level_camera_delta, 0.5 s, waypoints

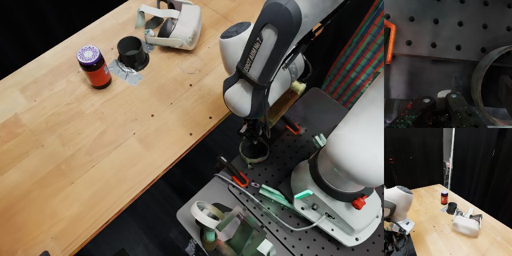R 197 756 349, 33 89 -32, -68 -1 -73, 41. Camera 770, 0 89 45, 100 0 0

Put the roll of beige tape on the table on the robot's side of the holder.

R503502500502499501499
